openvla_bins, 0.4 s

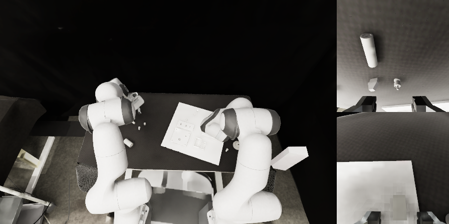R 389 82 1319, 16 17 97, 93 30 -20, 39. L -218 21 1302, 49 77 40, 62 -63 46, 39. Camera 1152, 1 -57 -82

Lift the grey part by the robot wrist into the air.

128 128 128 128 128 128 126 173 130 114 132 116 122 126
